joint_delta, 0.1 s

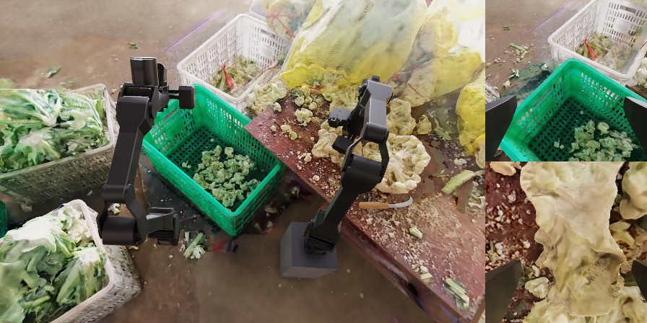R joints -17 106 87 -71 0 -77, 328 -336 100, 0 0 -100, 86 -51 0, 86. L joints 1 70 73 -44 -1 1, 353 240 281, 77 3 -64, 2 -100 -3, 86. Camera -196 -13 931, 46 3 -89, 6 -100 0

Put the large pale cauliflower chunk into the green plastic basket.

R500512448563499497500 L500500500500500500501
